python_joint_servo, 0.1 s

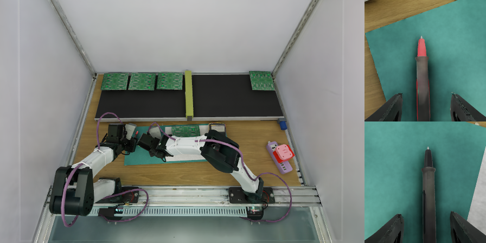R joints 69 127 88 -28 25 42, 246 134 24, 53 18 -83, 36 -93 3, 41. L joints -3 67 20 -9 8 11, 263 264 31, 55 -17 -82, -29 -96 0, 41. Camera -164 7 950, 51 0 -86, 0 -100 0
right.servo_j([1.204, 2.212, 1.539, -0.482, 0.445, 0.727])
right.gripper.move(0.041)
left.servo_j([-0.060, 1.169, 0.355, -0.156, 0.134, 0.192])
left.gripper.move(0.041)

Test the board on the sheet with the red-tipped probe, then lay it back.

right.servo_j([1.190, 2.219, 1.526, -0.428, 0.421, 0.701])
right.gripper.move(0.040)
left.servo_j([-0.061, 1.194, 0.345, -0.106, 0.120, 0.190])
left.gripper.move(0.040)
